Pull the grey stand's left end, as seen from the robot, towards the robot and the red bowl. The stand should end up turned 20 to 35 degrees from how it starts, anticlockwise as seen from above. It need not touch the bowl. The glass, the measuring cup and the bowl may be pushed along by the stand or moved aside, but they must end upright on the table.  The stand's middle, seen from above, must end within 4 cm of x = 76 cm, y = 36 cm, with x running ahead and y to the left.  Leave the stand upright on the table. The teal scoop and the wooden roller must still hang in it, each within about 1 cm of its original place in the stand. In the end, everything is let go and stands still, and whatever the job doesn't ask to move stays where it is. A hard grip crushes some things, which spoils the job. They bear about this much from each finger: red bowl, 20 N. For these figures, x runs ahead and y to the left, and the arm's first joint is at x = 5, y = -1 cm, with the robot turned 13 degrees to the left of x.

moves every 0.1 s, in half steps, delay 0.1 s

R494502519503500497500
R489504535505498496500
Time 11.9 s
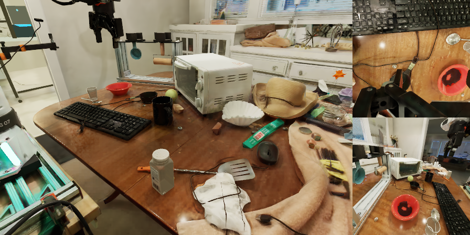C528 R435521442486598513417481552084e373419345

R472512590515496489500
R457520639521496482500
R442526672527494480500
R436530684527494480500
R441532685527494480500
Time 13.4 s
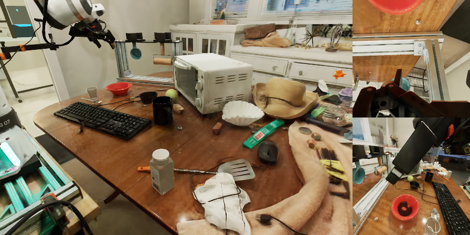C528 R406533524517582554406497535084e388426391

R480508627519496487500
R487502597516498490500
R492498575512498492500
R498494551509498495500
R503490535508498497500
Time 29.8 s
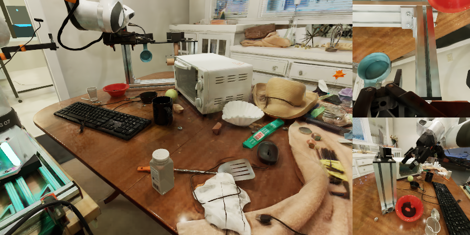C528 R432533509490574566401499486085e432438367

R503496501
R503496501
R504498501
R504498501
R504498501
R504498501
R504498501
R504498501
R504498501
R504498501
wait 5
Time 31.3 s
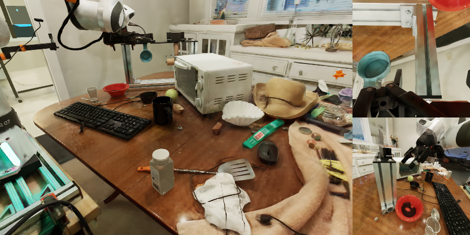C528 R432533509489574566401499485085e432438366

hold
hold
hold
hold
hold
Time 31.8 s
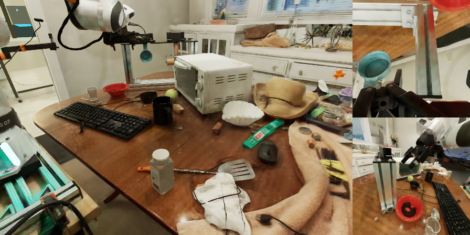C528 R433532509490574566401500485085e432438366

hold
hold
hold
hold
hold
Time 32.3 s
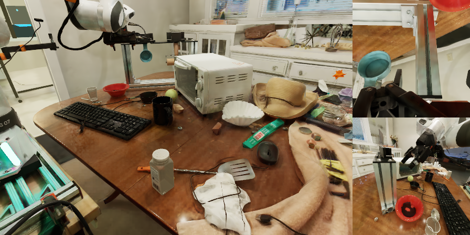C528 R433532509490574566401500485085e432438366

hold
hold
hold
hold
hold
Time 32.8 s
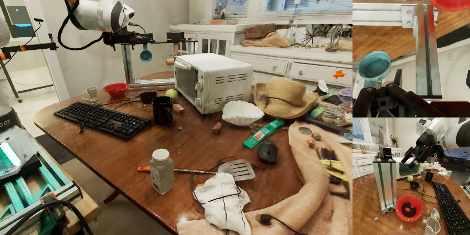C528 R433533509490574566401500485085e432438366

done
